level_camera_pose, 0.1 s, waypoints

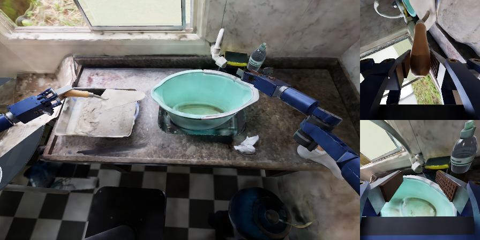R 247 545 474, -38 41 83, 90 38 22, 62. L -457 536 393, 65 23 73, -43 90 10, 30. Camera 773, -3 90 43, 100 3 0
R562636368462541583590538522062 L386634348565523573457590510030

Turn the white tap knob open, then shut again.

R562637368462541583589539522064 L371647346563526573457590505000
